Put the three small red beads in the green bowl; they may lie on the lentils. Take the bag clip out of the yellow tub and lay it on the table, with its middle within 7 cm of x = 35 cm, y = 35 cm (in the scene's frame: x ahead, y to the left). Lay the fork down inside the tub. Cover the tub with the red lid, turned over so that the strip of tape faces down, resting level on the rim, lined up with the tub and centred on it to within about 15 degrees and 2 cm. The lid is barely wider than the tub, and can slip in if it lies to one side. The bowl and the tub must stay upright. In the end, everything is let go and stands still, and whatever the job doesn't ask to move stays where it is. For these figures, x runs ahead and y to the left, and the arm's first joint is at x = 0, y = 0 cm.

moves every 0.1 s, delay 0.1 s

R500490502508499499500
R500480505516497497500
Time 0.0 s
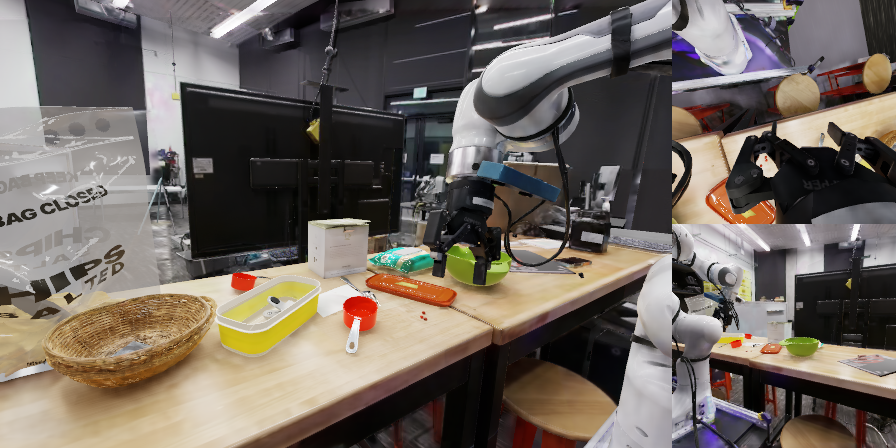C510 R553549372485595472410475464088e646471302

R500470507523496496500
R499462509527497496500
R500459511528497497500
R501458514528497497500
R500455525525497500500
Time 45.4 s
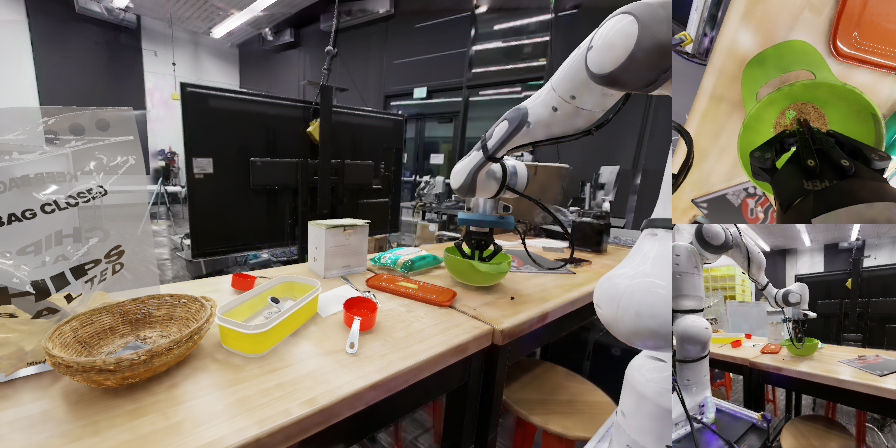C510 R607575468501600499409502542007e614459359

R500501506
R500500507
R500500507502501501514
R500500505501501501513
R499500504501500501513
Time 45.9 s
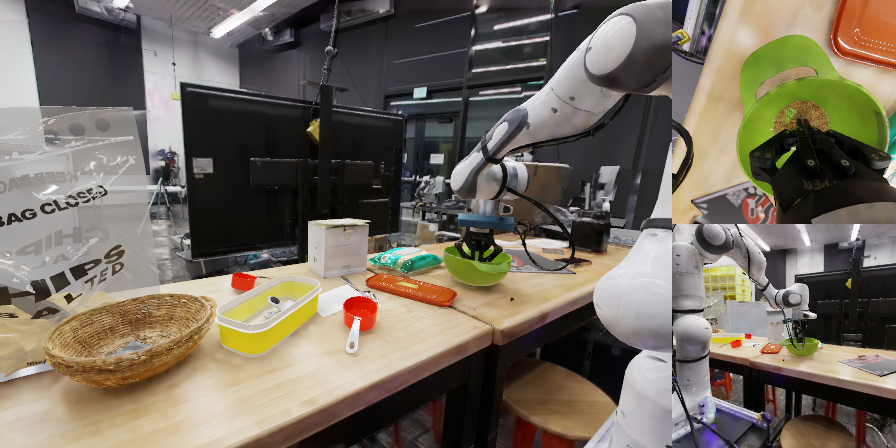C510 R608576469501600500410501543012e614460360

R498500502
R498500502
hold
hold
hold
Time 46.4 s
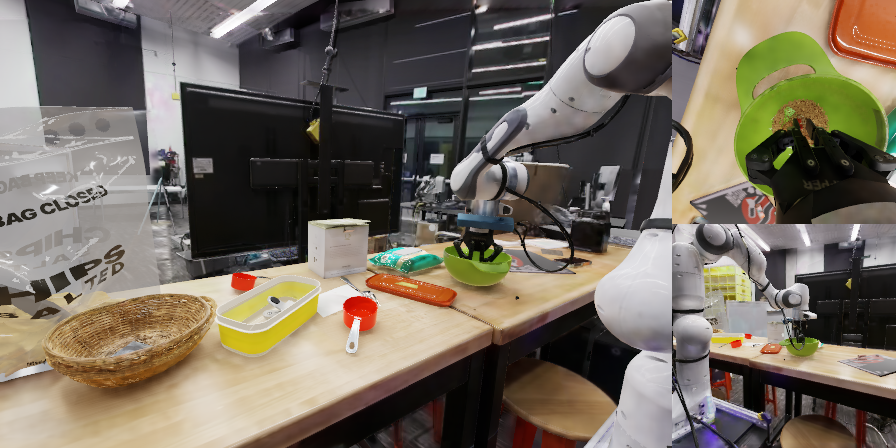C510 R607576470500600500410500543020e613460360

hold
hold
hold
hold
hold
hold
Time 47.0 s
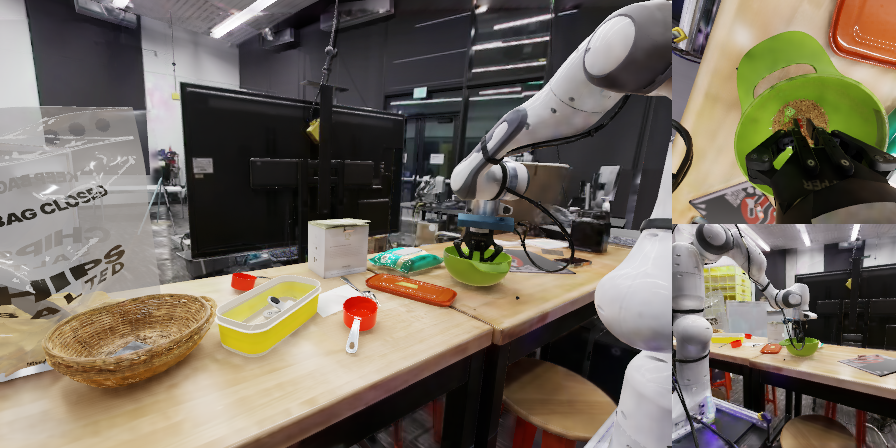C510 R607576470500600500410500543020e614459360

hold
R500477500
R500454500
R494440495
R489433487
R478448477498502499500
R468465470498503498500
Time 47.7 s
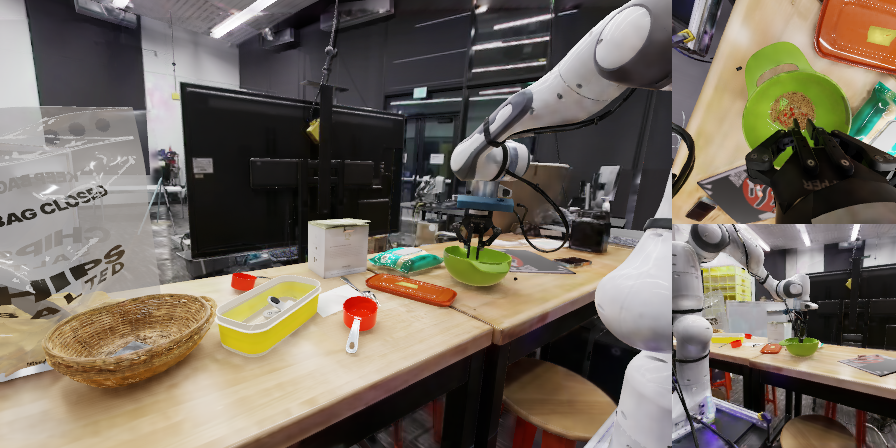C510 R605561472499600502409498542020e614459356

R467480469498504498500
R464491468498504497506
R465496465498504497506
R464498463498505497500
R477498468498504497500
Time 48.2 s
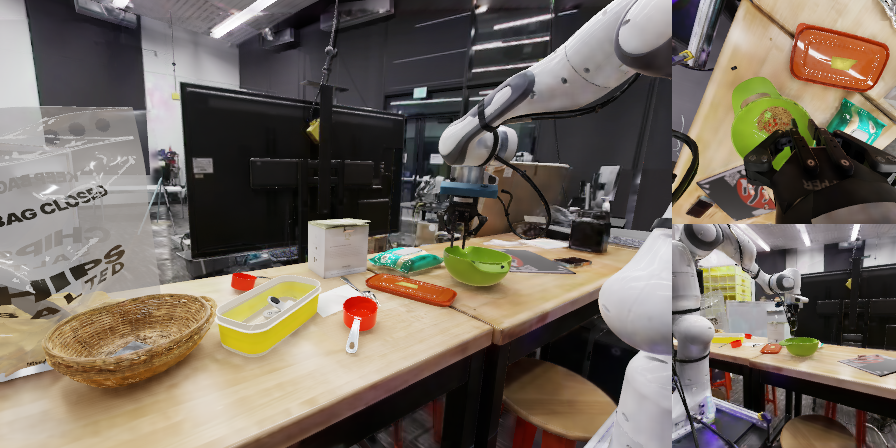C510 R590555466498600502410498543026e614457350

R477497468498504497500
R476497467499505497500
R469497464499505498500
R477497469499504498500
R475498469499504498505
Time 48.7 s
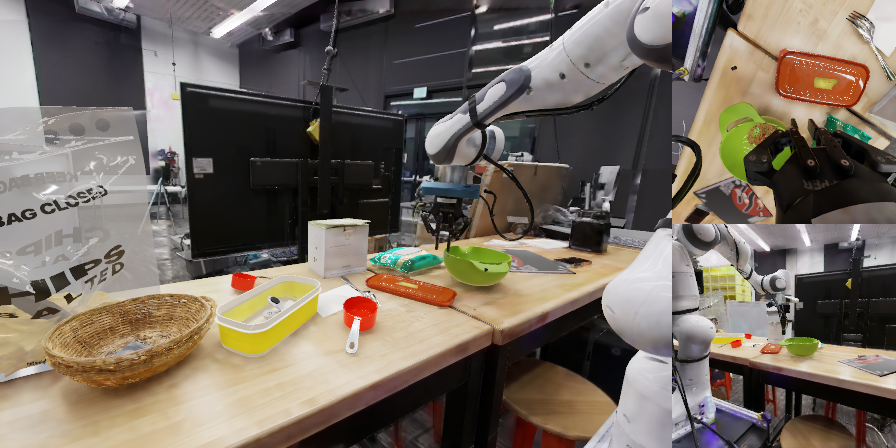C510 R577555459499600501410498544026e613457347

R474498468499505498505
R468499466499506498500
R476499471499505498500
R475499470499505498500
R474499470499505498500
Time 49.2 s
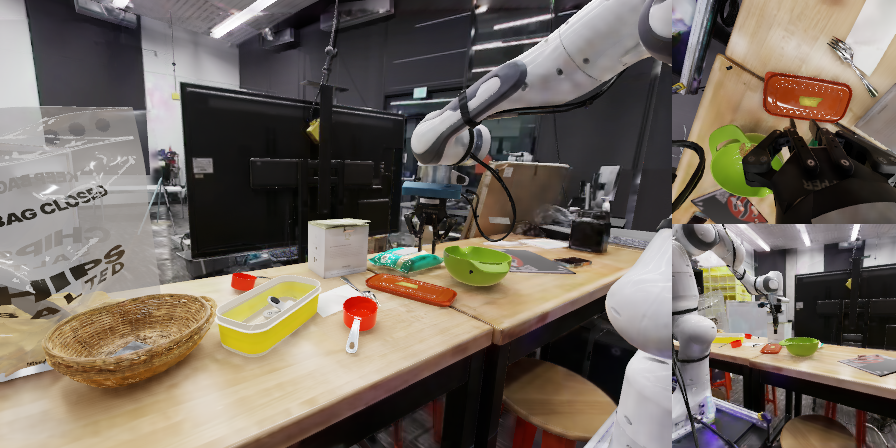C510 R565555453499600501411499546031e612457345

R469499467499505498500
R477498472500505498500
R476499471500505498506
R474499471500505499506
R469499469500505499500
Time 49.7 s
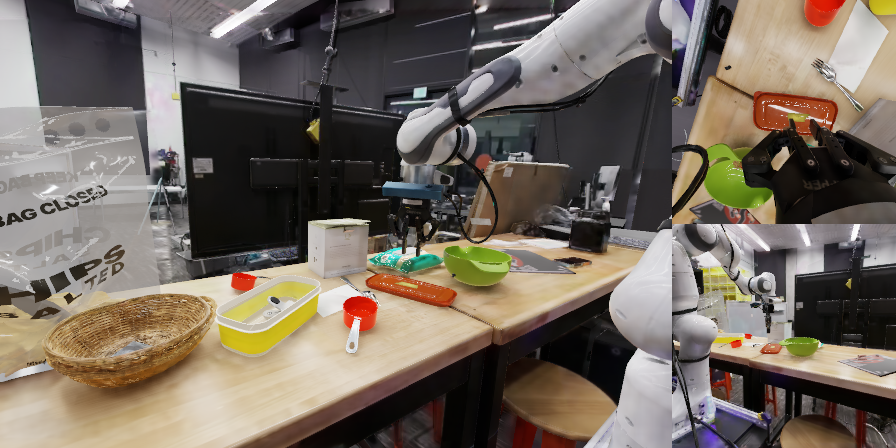C510 R552555446499600500412499548035e610457344

R478499475500505498500
R476499476500505498500
R473499476500505498500
R466499474500505499500
R474499480500504499500
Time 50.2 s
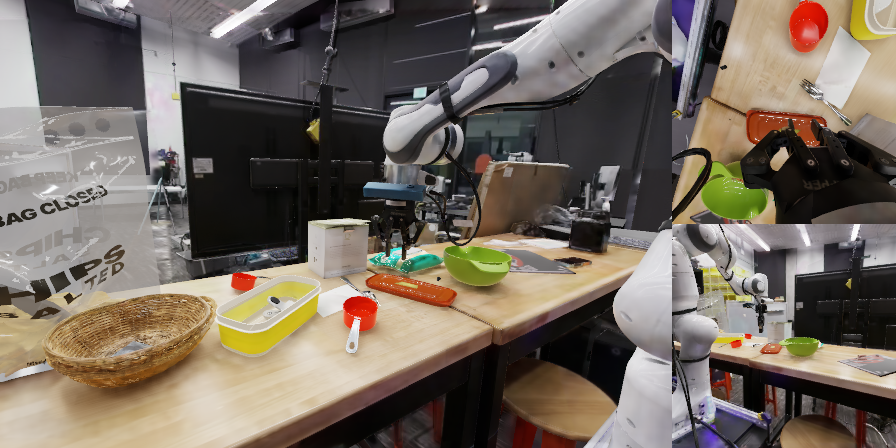C510 R541556438500600500413500549038e609457343

R471500481500505499505
R468501482500505498505
R462502479500505498500
R470502484500505498500
R469502483500505498500
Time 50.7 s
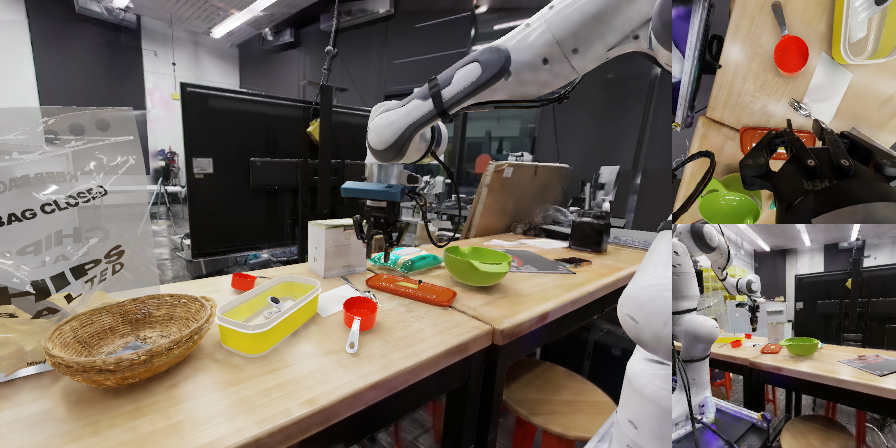C510 R528555430499600500414499551043e607457344

R468502483500505498500
R463501481500505498500
R472501485501504498500
R471501485501504498500
R469501485501504497500
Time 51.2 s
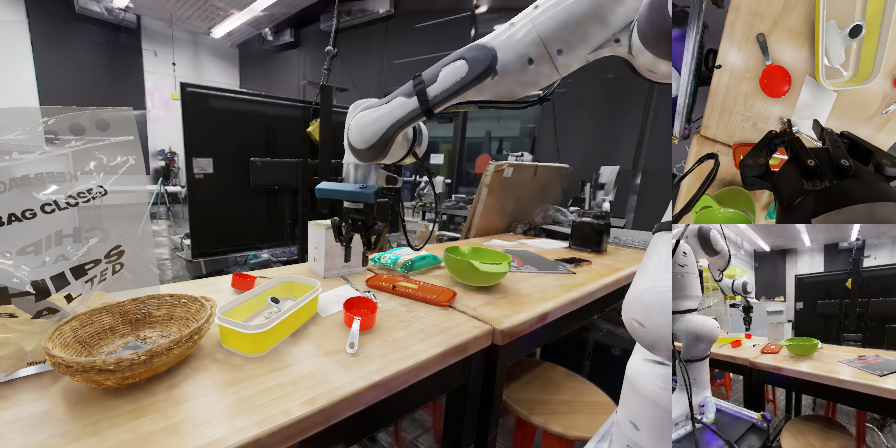C510 R515556423498600499415499553043e603458347

R463501482501505497500
R473501487502504497500
R472502486502504497500
R470502486502504497500
R464501483502505497500
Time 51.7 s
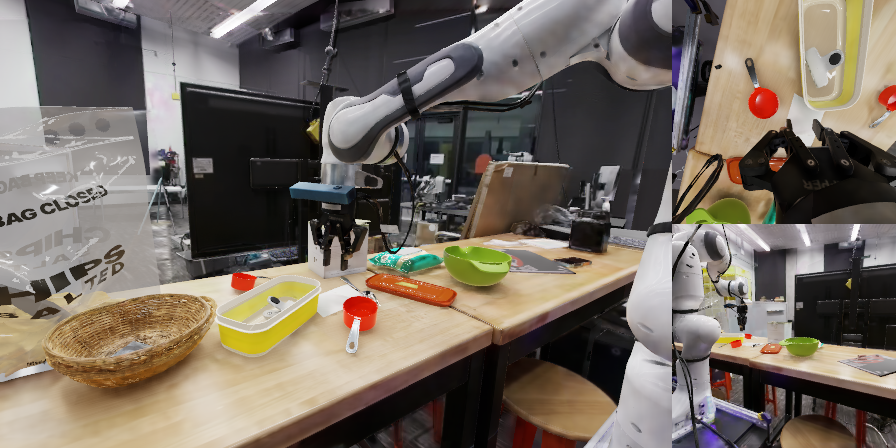C510 R503556417498600499416499555043e599459350

R473501488502504496500
R471501487502504496500
R469501486502504496500
R467500484501504496500
R474500486501504496500
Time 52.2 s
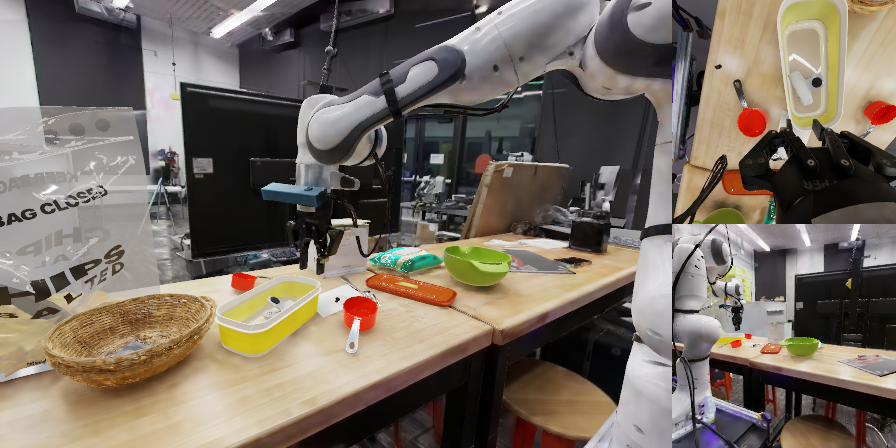C510 R490557411497600499417498556043e593461354

R478500488501504496500
R482499491501504496500
R485498491502504495500
R487498492502503495500
R489498493502503496500
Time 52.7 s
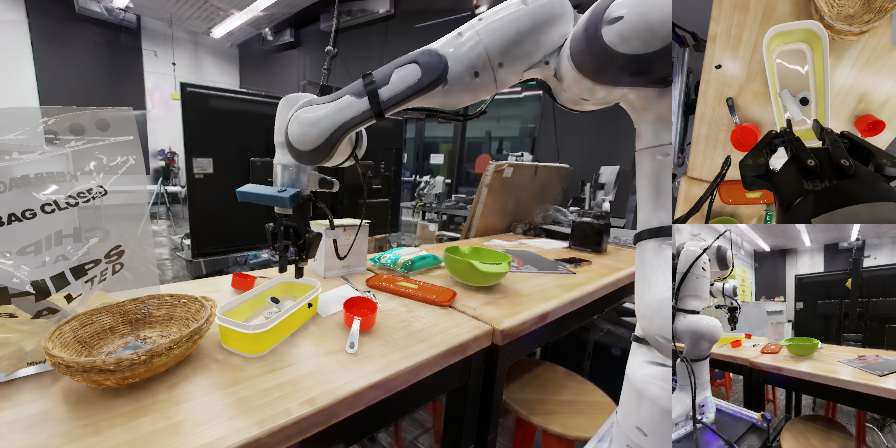C510 R480558406497600499418498558043e588464357

R492498494501503496500
R495498495501503496500
R496498496502503496500
R496498496502503496500
R496498495502503496500
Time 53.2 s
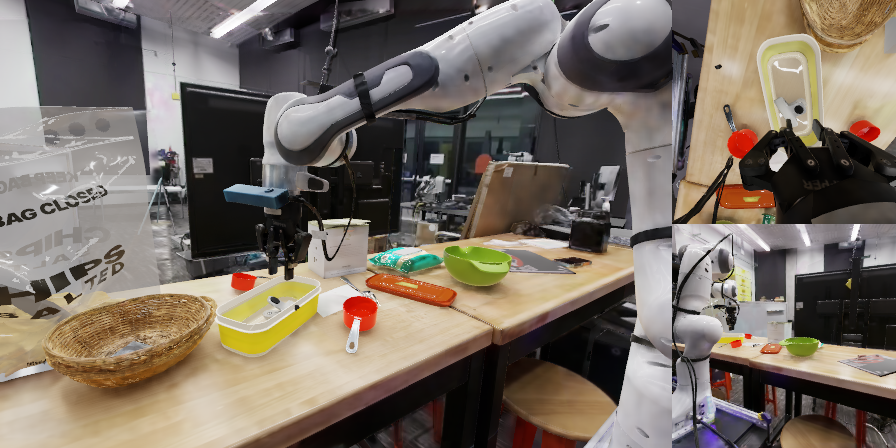C510 R475558404497600498419499558043e585466359

R498498496502503496500
R501497498502503496500
R503497499502503496500
R505497500502503496500
R505497499502502496500
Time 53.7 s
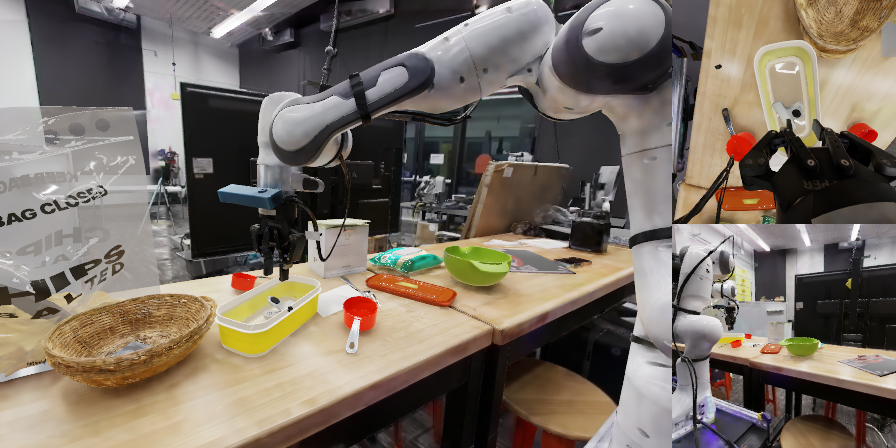C510 R473558403497600498419499558043e584466360

R505497499502502496500
R504498499502502497500
R502498500501502498500
hold
hold
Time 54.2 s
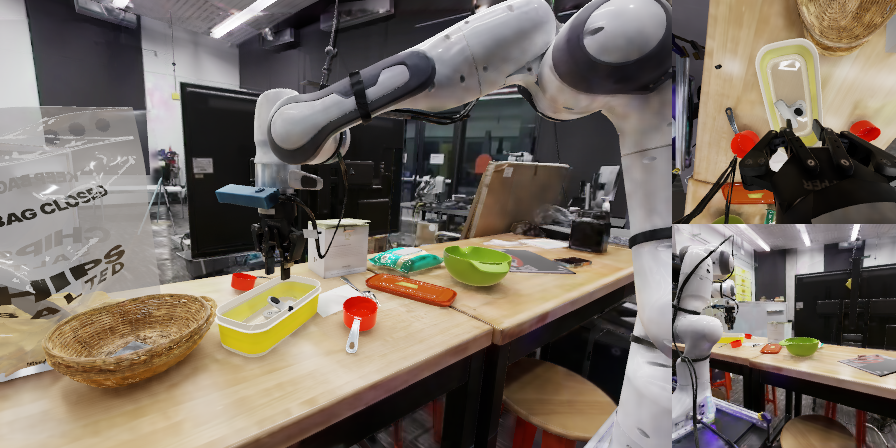C510 R474557403500600500420500560043e584466360

hold
hold
hold
hold
hold
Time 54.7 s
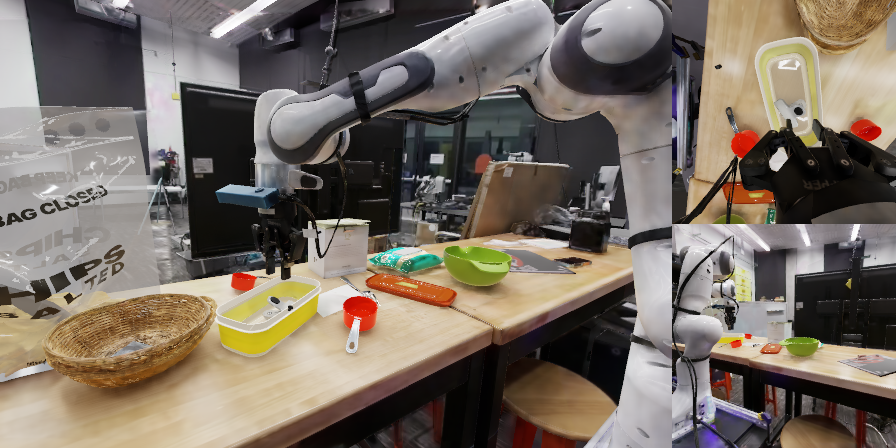C510 R475557403501600500420501561043e583467360

hold
R500502499500507500500
R500503499500515500500
R500504498500521500500
R499505498500524500500
R499506498501525500500
R499507498501526500500
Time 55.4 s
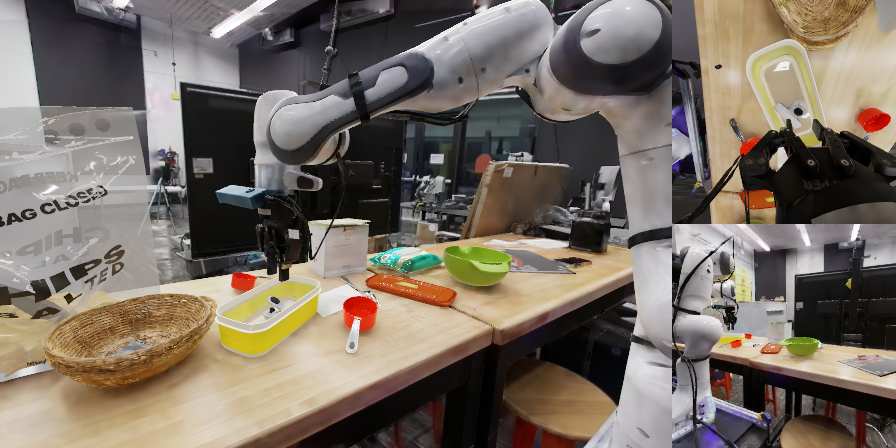C510 R475558403501600499435501576043e583467360

R499507498501526500505
R499507499501526500505
R499507499501526501500
R499507499501526501500
R498507499501526501500
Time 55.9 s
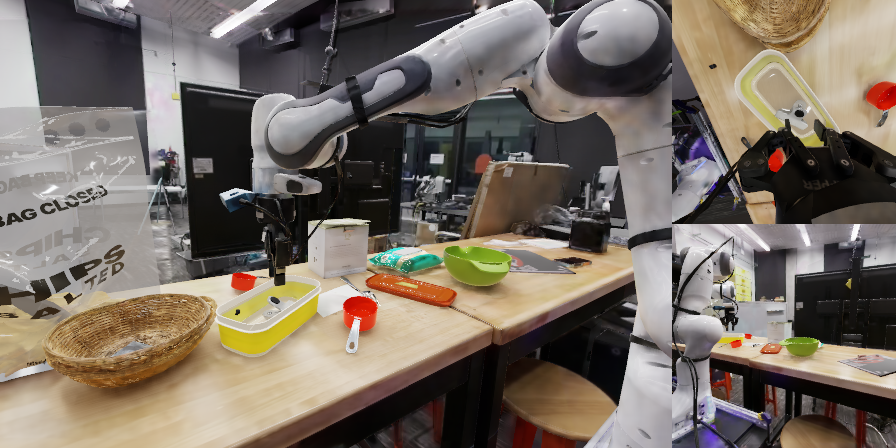C510 R475559401502600499463502593048e582467360

R498507499501526501500
R498510499501522501500
R498513500501518502500
R498521500501511502500
R498527501501506502500
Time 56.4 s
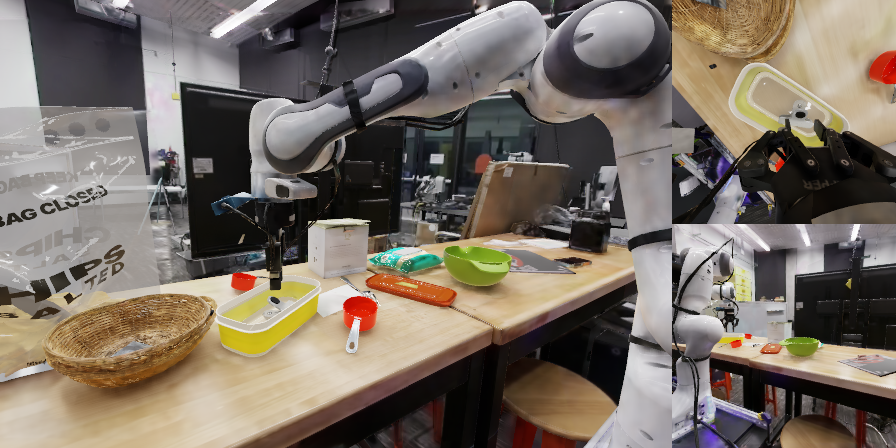C510 R475562400503600498491502600048e581468360

R498528501502503502500
R498526501502502502500
R498521501502501503500
R499517501502501503500e497499491
R499514502502501503500e497498489
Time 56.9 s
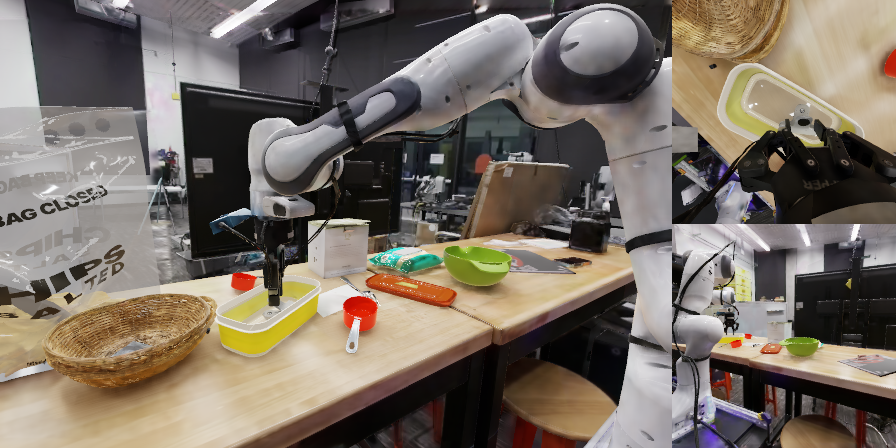C510 R474570400503600498494502600048e579469362

R499512500502500503500
R498509497500500503500
R498509497500500504500
R498510499499501504500
R498509499499501504500
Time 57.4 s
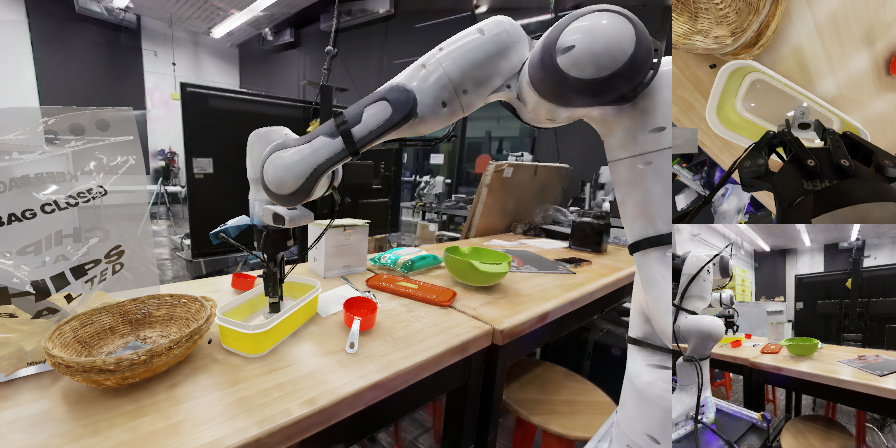C510 R475574400504600500494500600048e577470360

R498507499499501504500
R498504498499501504500
R498502498499500504460
R498502498499500504460
R498502498499500504460
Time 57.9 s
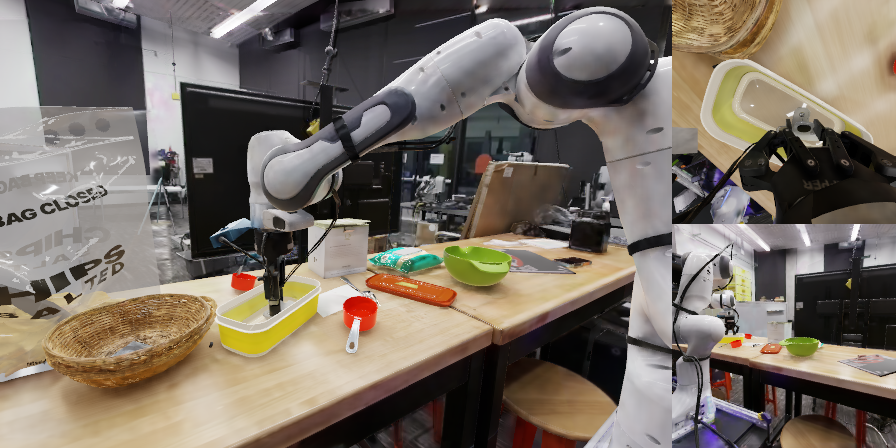C510 R474575401504600500495500600040e577470360

R500501498500500503465
R502501498500499502466
R503501498500499501466
R502502498
R502502498
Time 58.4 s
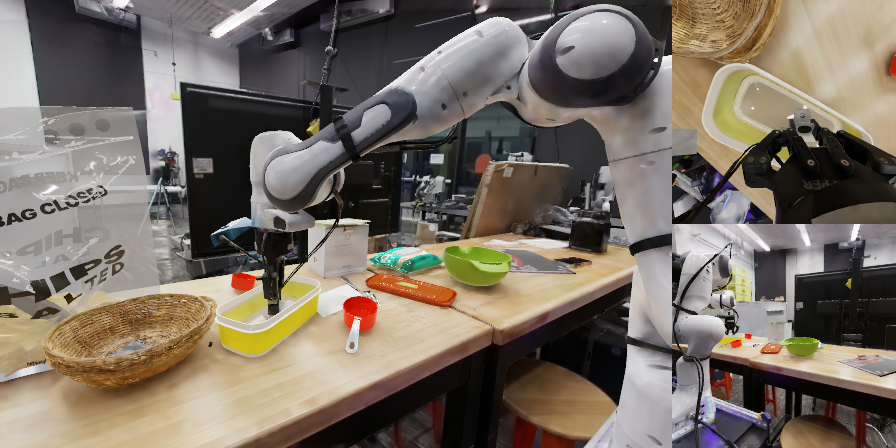C510 R474575401501600500495500600034e577470360

R502502498
R502502498
R503502498
R503502498
R503502498
R503502498
R503502498
R503502498
R503502498
R503502498
R503487498
R503472498
R502454497
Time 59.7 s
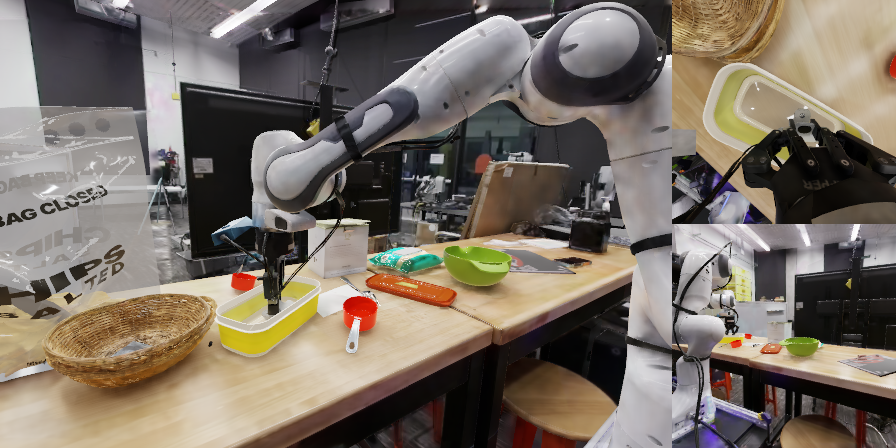C510 R473575400500600500495500600034e578469359

R502439496500498498490
R498440486500494498490
R495448477500489498490
R492466465499484498490
R490480458499481497490
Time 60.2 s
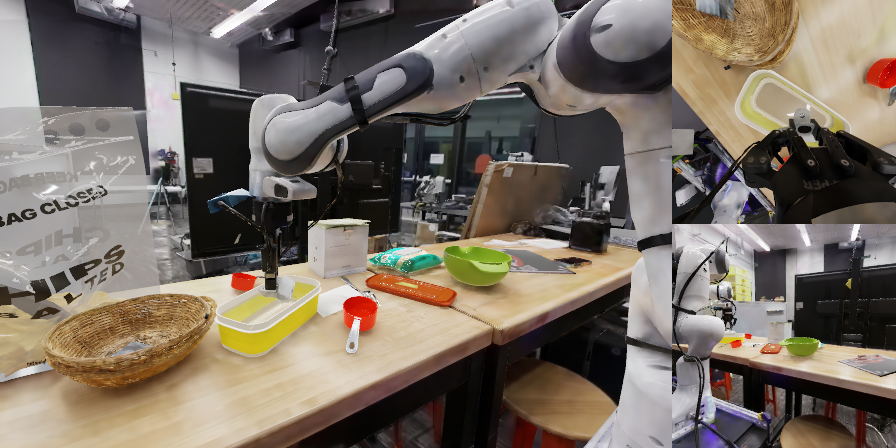C510 R472559396498600501488499599034e582466355

R492489466499485497490
R494491466499483497490
R497492466500480497490
R502492464500477497490
R507492462500476497490
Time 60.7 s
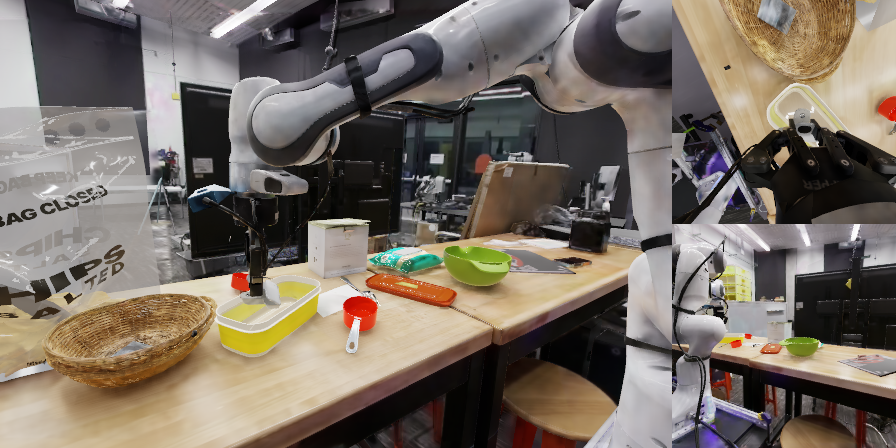C510 R468558381498600500464500593034e582465352

R516492466501475497490
R523491469501475498490
R531490475501475498490
R537489479501475499490
R544491484501475500490
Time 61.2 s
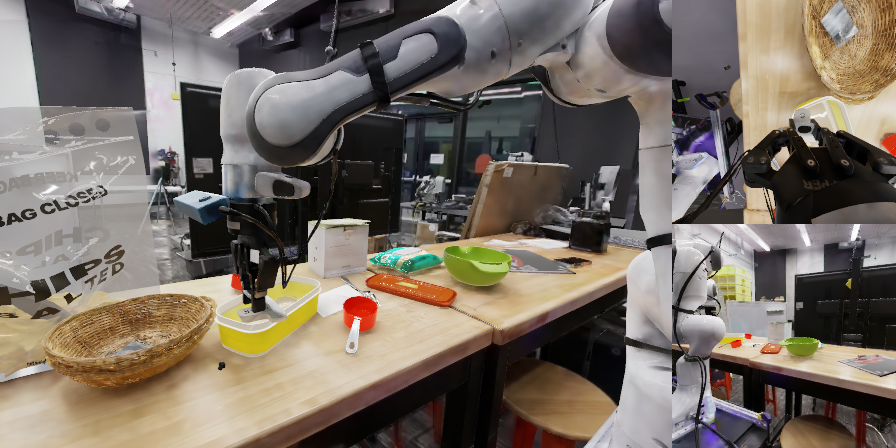C510 R472558369501600499436501577034e586463348

R548493487501475501490
R549502491502478501490
R548511495502480501490
R538512499502485501490
R531518501502488500490
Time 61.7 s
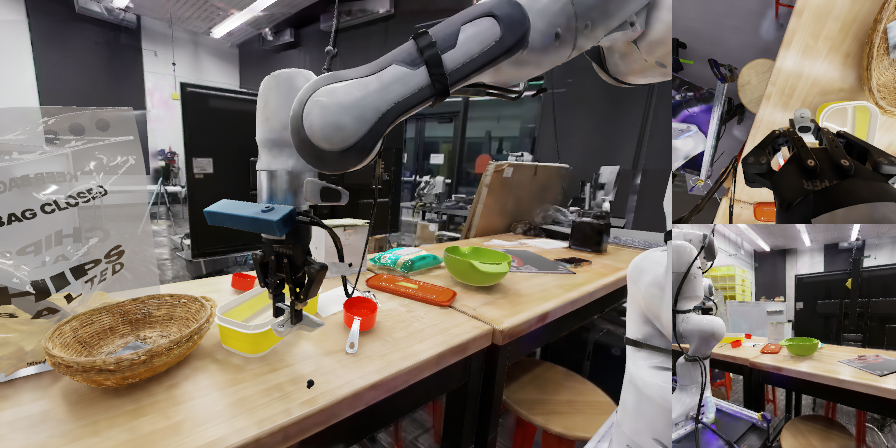C510 R487561363501600499416502555034e598459341

R524520503502491501490
R520521503501492501490
R515517503501494500490
R511512503501495500490
R506508503501497501490
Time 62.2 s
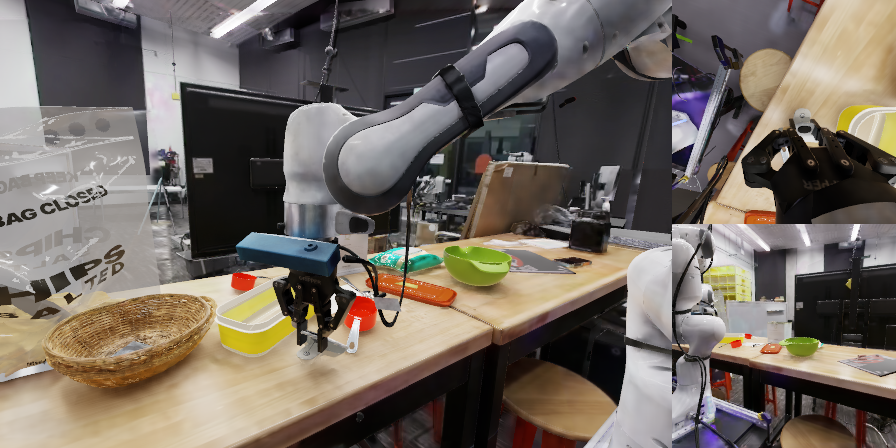C510 R496571362501600499411501545034e602458339

R503505503
R502503503501498501490
R501502503
R500499503
R499499503
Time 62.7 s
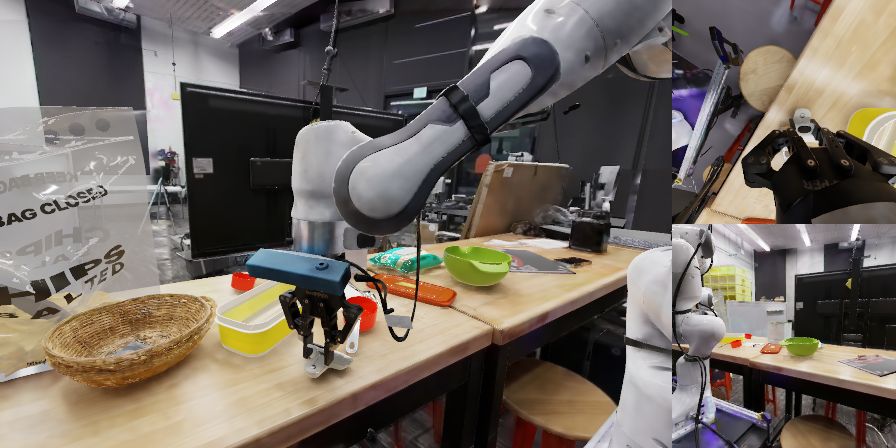C510 R498576362501600500410501543034e602458339

R498501503
R498503503
R498503503
R498503503
R498503503
R498503503
R498503503501499499518
R498503503501499499518
R498503503501499499519
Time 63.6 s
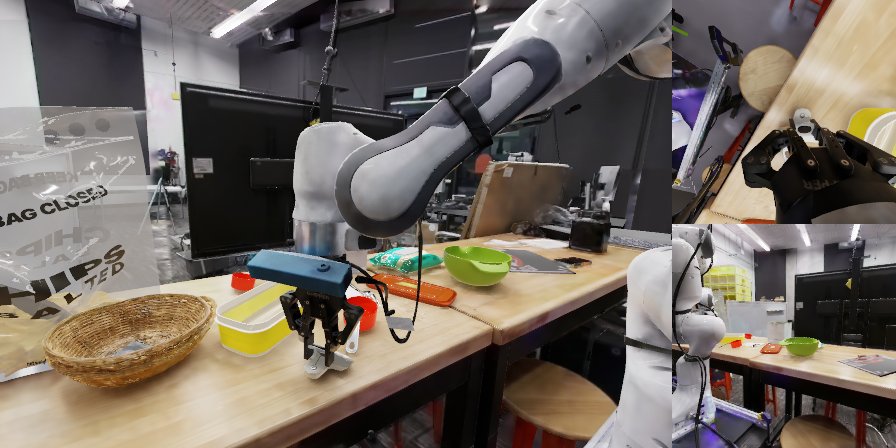C510 R498576362500600500410500543037e602458338

R497501503501499499512
R495499504
R495497504
R495497503
R495497501
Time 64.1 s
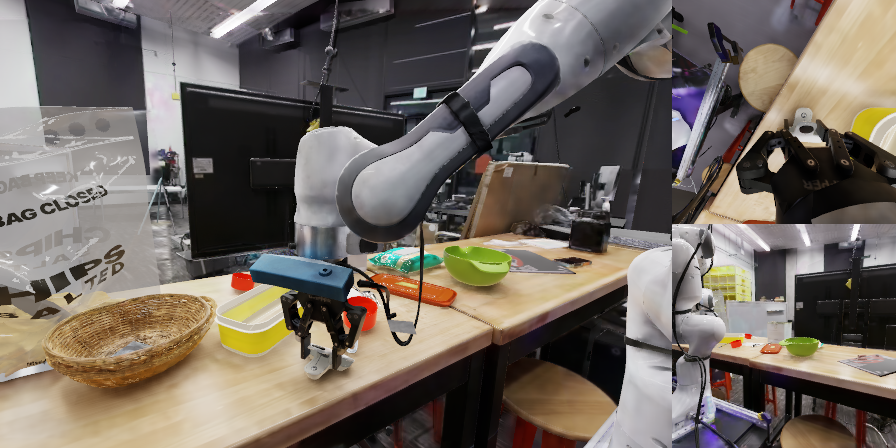C510 R499578363501600500410500543052e602458339

R496498500
hold
hold
R502500500
R503499500
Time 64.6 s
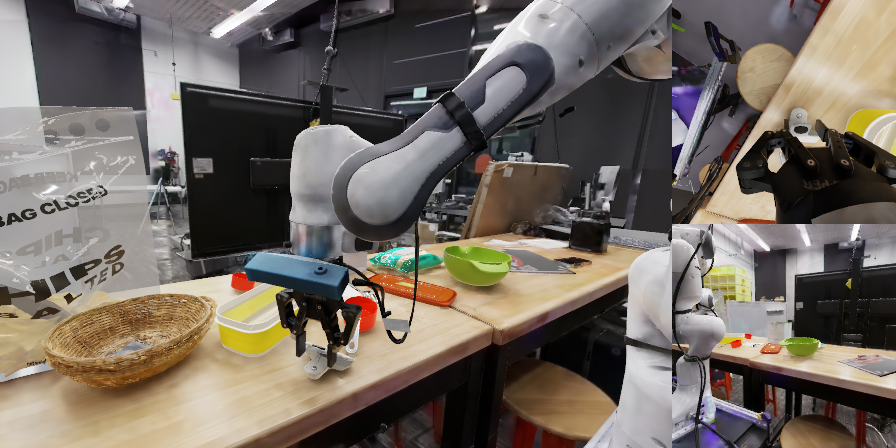C510 R497577363500600501409500542052e601458339

R503499499
R503499499
R502499499
hold
hold
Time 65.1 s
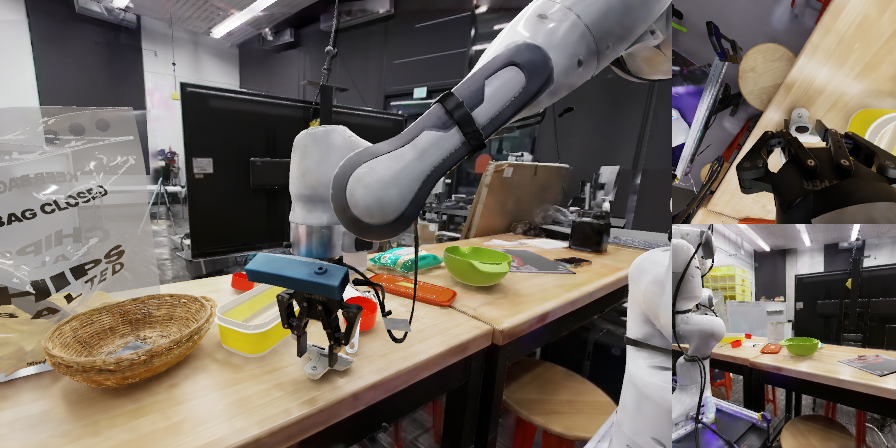C510 R497577363501600501409501542052e601458339

hold
R502484504500499501500
R503469508500498501500
R507465522500494501500
R510467534499489501500
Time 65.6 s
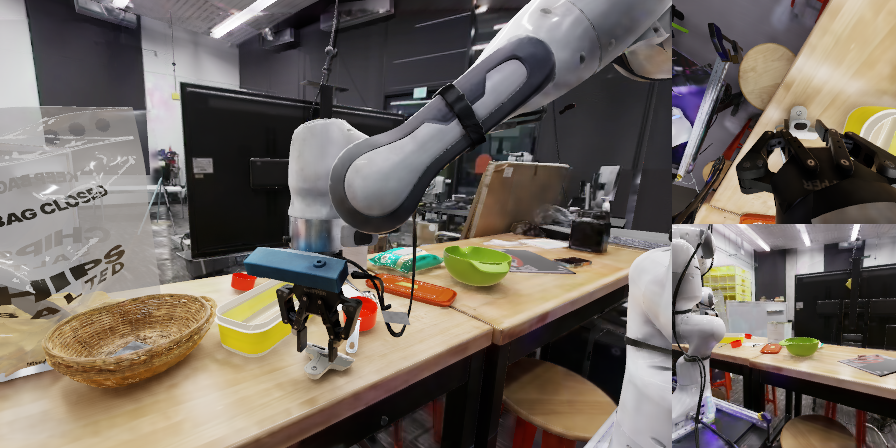C510 R497574364502600501409501542052e602458339

R511478533499489501500
R513487537498488501500
R513493538498487501500
R513495540498485501500
R514494543498485501495
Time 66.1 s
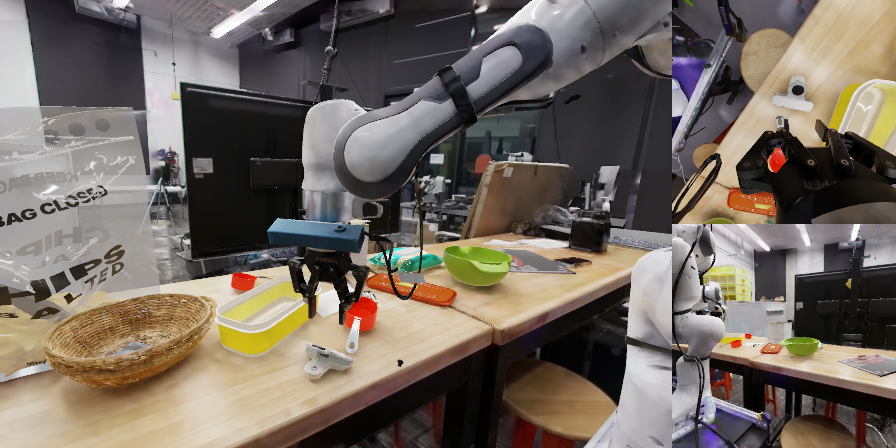C510 R501567378501600502405501531052e605457339

R514494544498484501495
R513494544499484501500
R512494544499484500500
R512495545499483500500
R511496545499484500500
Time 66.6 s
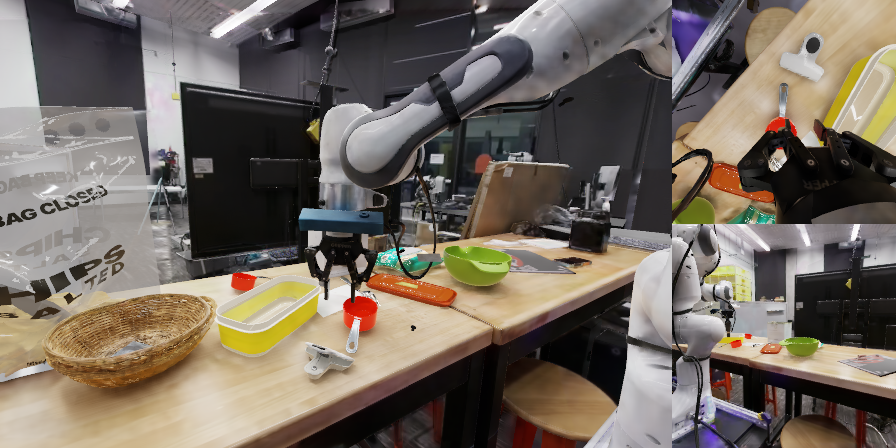C510 R506564395501600502401501515047e606457341

R510498547499484500500
R509499548499483500500
R509499547499483500500
R508499548499483500500
R509499548499483500500
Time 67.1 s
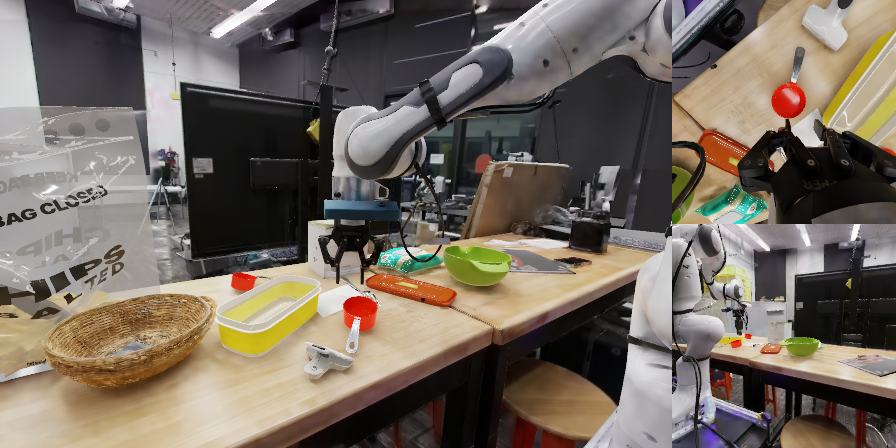C510 R512562412500600502400501497047e605458345

R508499548499484500500
R509499548499484500500
R508499549499483500500
R508499546499484500500
R504500535499487500500
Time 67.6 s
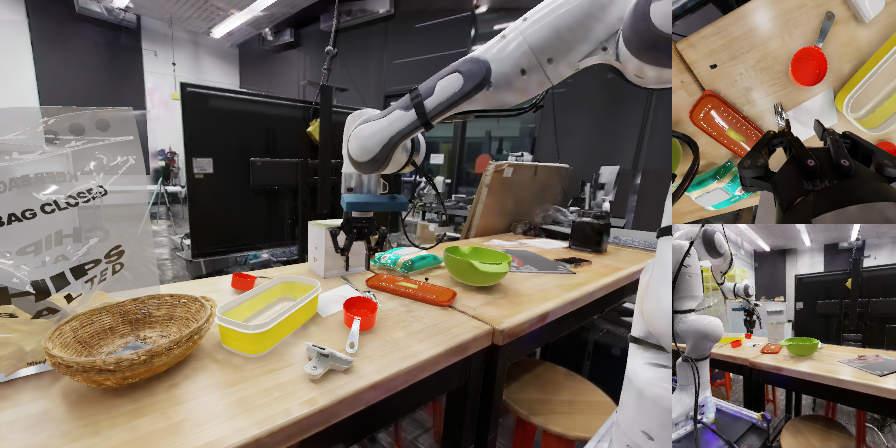C510 R516560429500600501402500480047e602459350

R503501530499489500500
R501501525499490500500
R502501524499490500500
R502501522499491500500
R502501520499492500500
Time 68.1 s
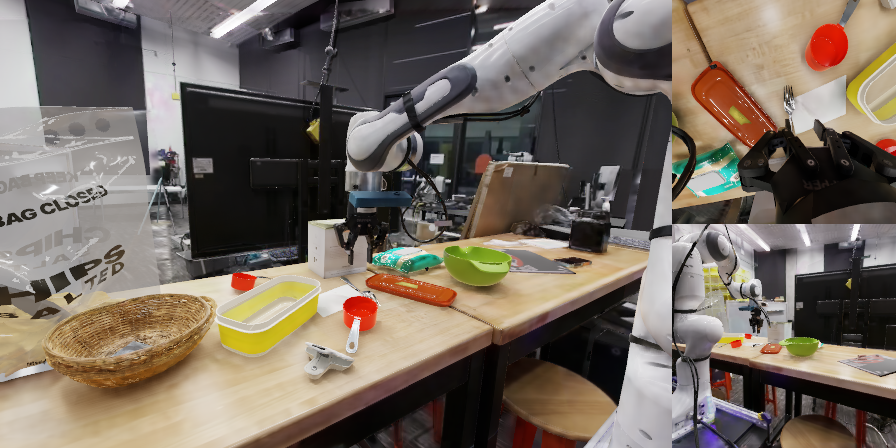C510 R518560439501600501405501470047e600460354

R501501517499493500500
R500502515500494501500
R500502514500494501500
R501502513500494501500
R501501513500494501500
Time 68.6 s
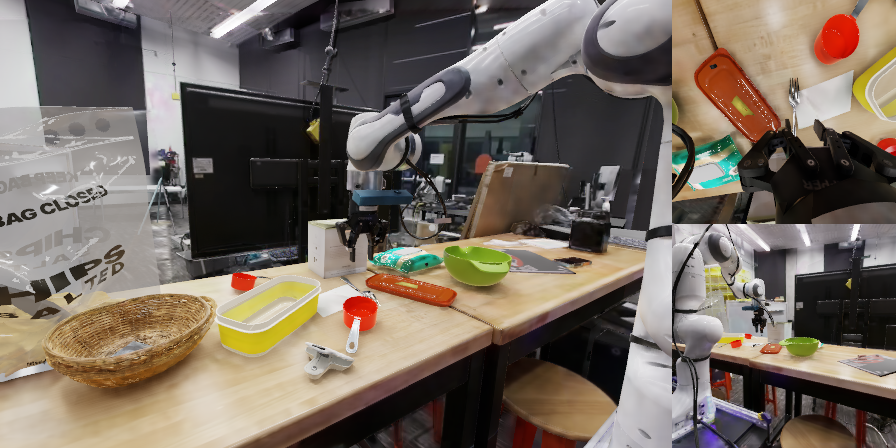C510 R519559443501600501406501466047e598461357

R500502511499495501500
R499502508499496501500
R499502506499497500500
R498502504499497501500
R498502504499497501500
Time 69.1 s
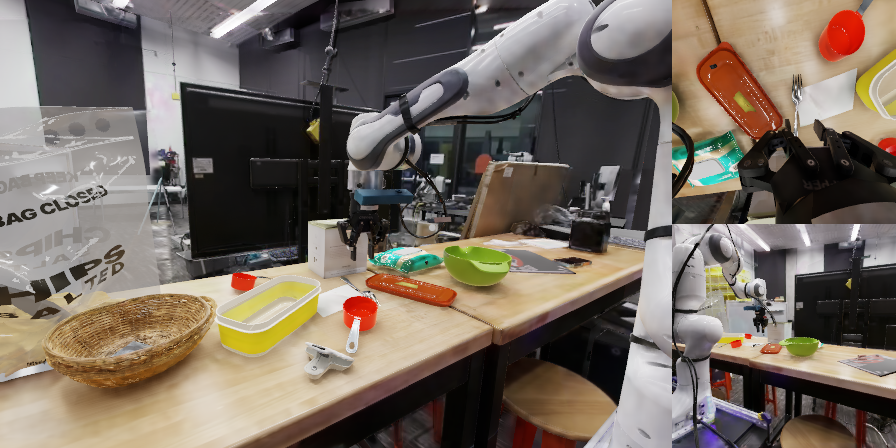C510 R520559445501600501407501464047e598461358

R498502504500497501500
R498502503
R498502502
R497501500
R497501499
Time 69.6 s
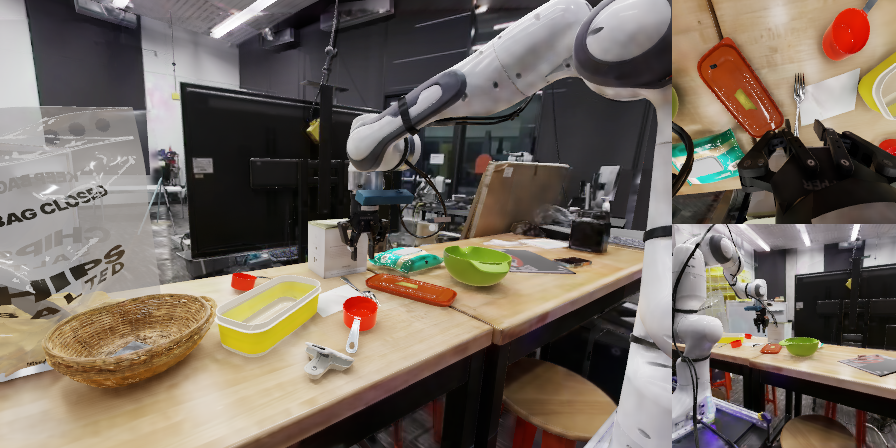C510 R520560447501600501408501462047e598461358

R497500499
R497500499
hold
hold
hold
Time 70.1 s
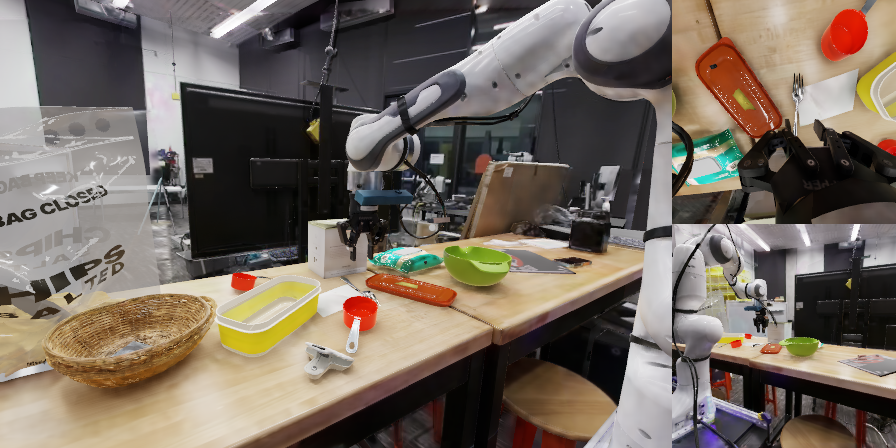C510 R520560446501600501408501461047e597461358

hold
hold
hold
hold
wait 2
R501516498500500500485
